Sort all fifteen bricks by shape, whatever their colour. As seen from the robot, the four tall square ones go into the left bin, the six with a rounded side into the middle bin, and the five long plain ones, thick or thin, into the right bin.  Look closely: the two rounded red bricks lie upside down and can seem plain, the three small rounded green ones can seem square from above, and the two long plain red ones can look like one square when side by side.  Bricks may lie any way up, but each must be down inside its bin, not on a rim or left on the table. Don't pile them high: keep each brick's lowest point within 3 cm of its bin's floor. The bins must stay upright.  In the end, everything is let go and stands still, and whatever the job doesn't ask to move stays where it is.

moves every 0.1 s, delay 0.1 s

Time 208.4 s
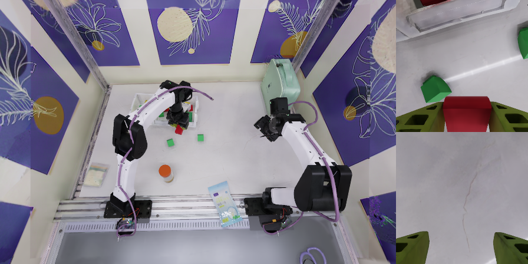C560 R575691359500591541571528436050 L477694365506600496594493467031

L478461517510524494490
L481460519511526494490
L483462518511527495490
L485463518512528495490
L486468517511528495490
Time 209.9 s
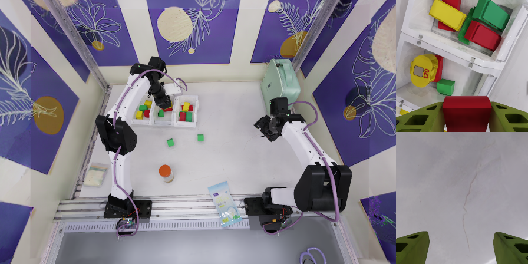C560 R575691359500591541571528436050 L461678391521595522529515405031

L498508521510520496490
L500510517508516496490
L501510513507513495490
L501511511506511495490
L499509510505508495490
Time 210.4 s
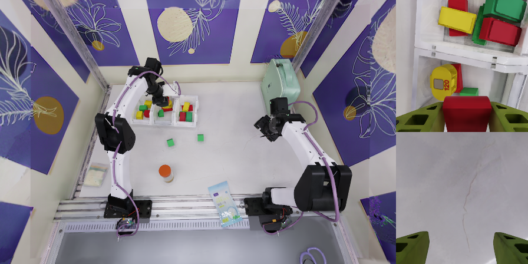C560 R575691359500591541571528436050 L459683397525593526508524403031

L499504510506507495490
L499503510505507495490
L499504508505506495490
L499502508504505495490
L500503505503504495490
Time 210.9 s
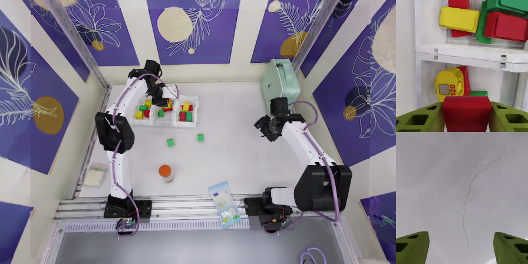C560 R575691359500591541571528436050 L459686400527592528501529404031

L500499504502503494490
L500499503502502494490
L500499502501501494490
L500499501501501495490
L500498501501500495490
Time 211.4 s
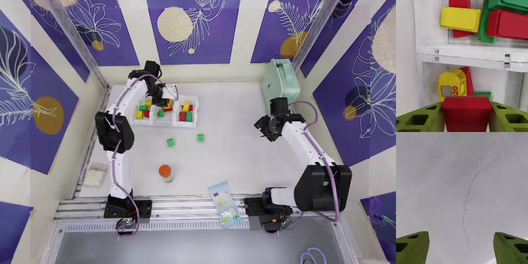C560 R575691359500591541571528436050 L459687401528592529498530405031

L500497501501500495490
L500495501501500496490
L501492501
L502493500
L501494499
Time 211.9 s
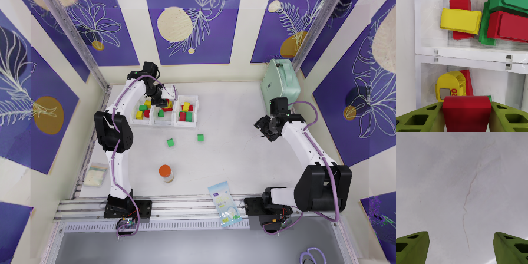C560 R575691359500591541571528436050 L458688401532590528500530405031

L500494499
L500494499
L500495499
L501506500501500498490
L502518501501500496490
L503529501501500496490
L502531505502499497490
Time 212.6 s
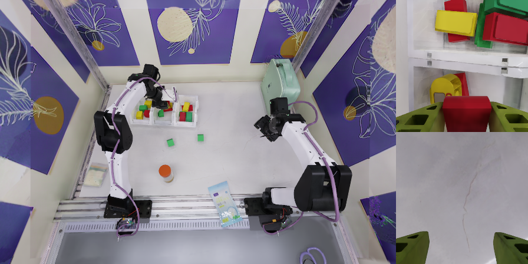C560 R575691359500591541571528436050 L459692400534590527499529404031

L502529508503499498490
L502527510504499498490
L502530509504499498490
L502536507503499499490
L502531506
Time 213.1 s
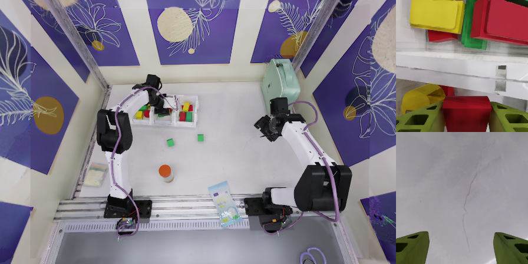C560 R575691359500591541571528436050 L459705399535589528499530405031

L503525507
L503518507
L502517504
L501517501497499500514
L501518499496499500508
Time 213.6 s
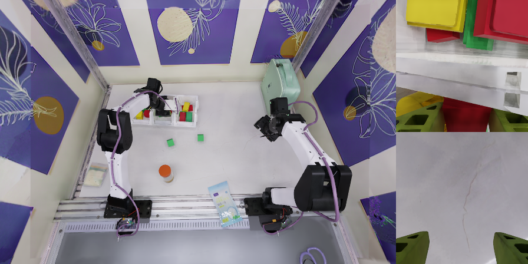C560 R575691359500591541571528436050 L460707401536588532499534406032

L501518498496499500505
L501518498496498500500
L501518498496498500500
L501517498496499500500
L500512498497499500500
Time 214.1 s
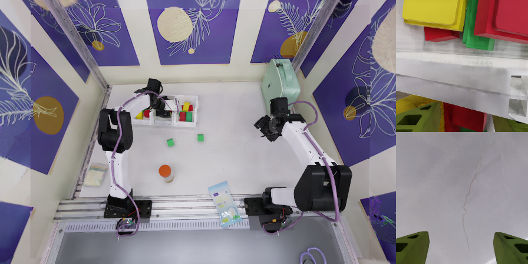C560 R575691359500591541571528436050 L460710401536588531500533406039

L500490498
L499470499
L499456499
L499442501
L498434500
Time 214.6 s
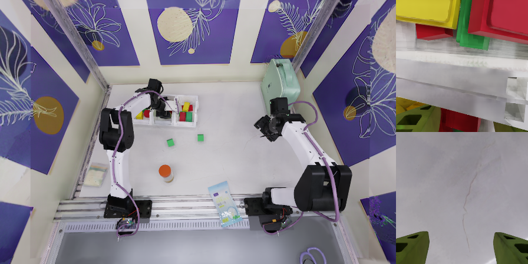C560 R575691359500591541571528436050 L460709401536589528501530405039

L497432496
L496435489497495499500
L496438482494490498500
L496449476490484497500
L496459471488480497500
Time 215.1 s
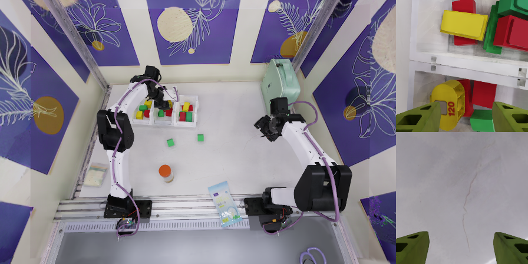C560 R575691359500591541571528436050 L460693403536589528507528404039

L496467469488477498500
L497468470489475498500
L498471471491474499500
L498478470490474500500
L496485470489473501500
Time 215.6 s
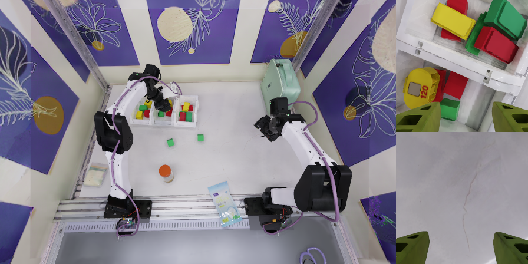C560 R575691359500591541571528436050 L461689395534591522534510406039

L495487472489472501500
L495487472490472502521
L495485472491472502521
L495484473492472502512
L495484473492472503500
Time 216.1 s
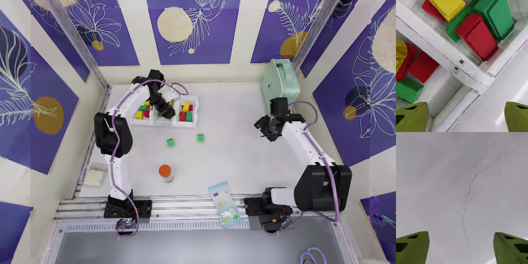C560 R575691359500591541571528436050 L462693387530594515562494421059

L494485473492472503500
L494486473493472504500
L494487472493472504500
L494486473493472504500
L493486474494471505500
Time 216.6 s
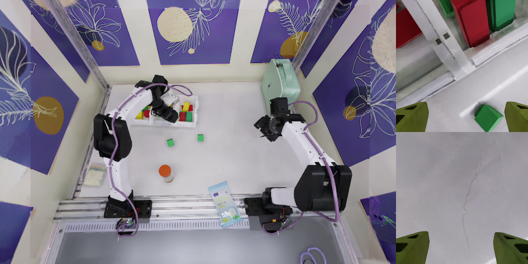C560 R575691359500591541571528436050 L463695379525596511583484447060

L493487474494471505500
L493487474494471506500
L493487474494472506500
L492487474495472506500
L491488473495471507500
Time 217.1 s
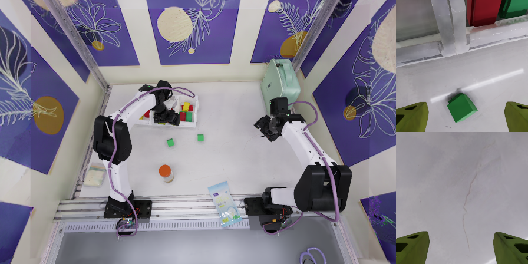C560 R575691359500591541571528436050 L465698371520598506596481480060

L491488473495471507500
L492487474496471508500
L491488474496471508500
L491488474496473509500
L490486480498479508500
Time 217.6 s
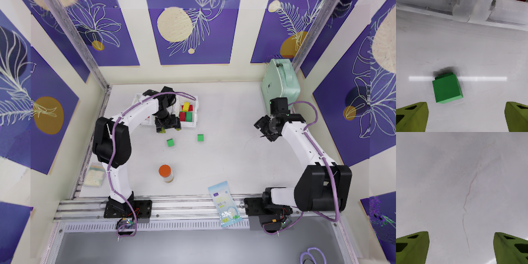C560 R575691359500591541571528436050 L465701363515599502598485515060

L489488484499484507500
L488490487500489507500
L488491488501491507500
L490490490502493507500
L492490491503494506500
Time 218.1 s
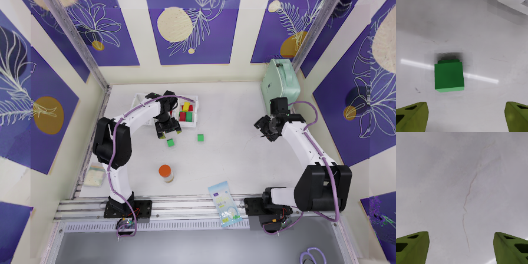C560 R575691359500591541571528436050 L465704359511599498594490534060

L492490493504495506500
L492490495504495505500
L492486498505497505500
L493483501506499504500
L493483501506500504500
